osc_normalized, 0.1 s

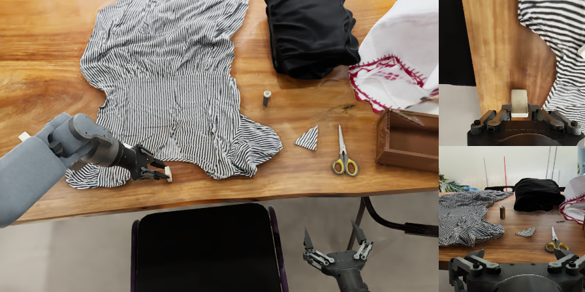R 420 -211 107, 95 15 -29, 15 -99 0, 103. L 581 181 31, 10 -56 -82, 99 17 1, 25. Camera 143 -7 966, 48 4 -87, 2 -100 -4

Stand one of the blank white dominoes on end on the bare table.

[0.000, 0.000, 0.000, 0.000, 0.000, 0.000, -1.00, 0.003, -0.003, 0.001, -0.001, -0.005, -0.002, 0.67]
